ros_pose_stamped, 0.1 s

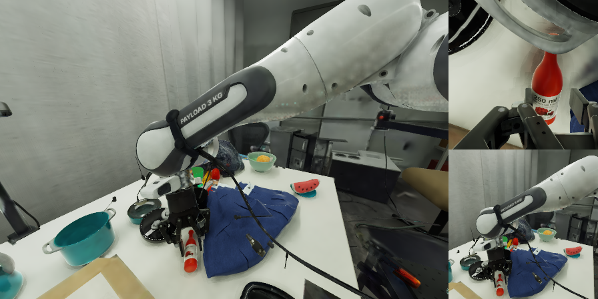R 657 169 29, -33 17 -93, -71 -69 13, 45. Camera 429 357 410, 50 -80 -33, -85 -53 -1
pose: {position: {x: 0.6569, y: 0.1687, z: 0.0294}, orientation: {x: -0.901, y: 0.391, z: 0.190, w: 0.012}}
gripper: {position: 0.0455}

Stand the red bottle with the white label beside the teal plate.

pose: {position: {x: 0.6646, y: 0.1714, z: 0.0206}, orientation: {x: -0.904, y: 0.387, z: 0.181, w: 0.020}}
gripper: {position: 0.0456}
